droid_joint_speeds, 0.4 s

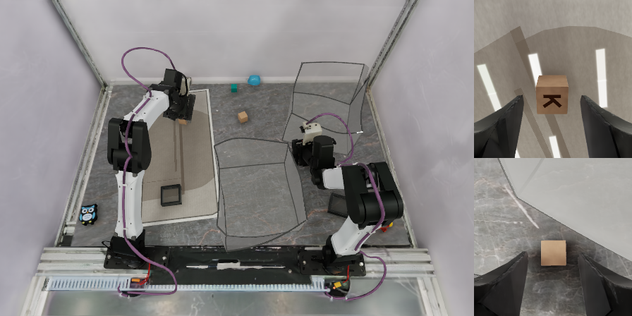R joints 8 97 32 33 -6 -4, 394 -233 26, 82 22 -52, 26 -97 -1, 54. L joints -9 134 112 -40 -1 0, 532 223 33, 46 -7 -89, -15 -99 0, 59. Camera -167 -24 966, 49 2 -87, 3 -100 -1

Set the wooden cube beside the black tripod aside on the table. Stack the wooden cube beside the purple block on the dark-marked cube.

[0.00, 0.00, 0.00, 0.00, 0.00, 0.00, 0.36, -0.02, -0.02, 0.45, -0.36, 0.05, 0.05, 0.31]
